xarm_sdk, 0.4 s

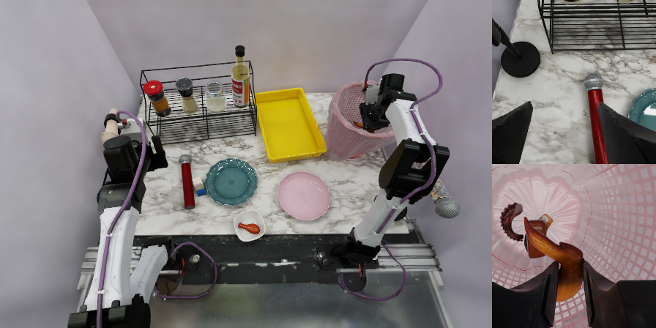R 453 -442 137, 48 -19 -86, 5 -97 24, 29. L 285 343 230, 89 12 -44, 13 -99 0, 72. Camera -113 44 852, 49 -1 -87, -1 -100 0
right.set_servo_cartesian([453.3, -442.4, 136.9, 164.2, -26.8, 10.3])
right.set_gripper_position(276)
left.set_servo_cartesian([284.8, 342.8, 229.6, -179.6, -63.9, 6.9])
left.set_gripper_position(701)

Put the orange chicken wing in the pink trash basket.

right.set_servo_cartesian([471.2, -443.9, 96.9, 161.2, -25.8, 14.6])
right.set_gripper_position(0)
left.set_servo_cartesian([284.7, 342.6, 229.5, -179.6, -63.8, 6.9])
left.set_gripper_position(708)
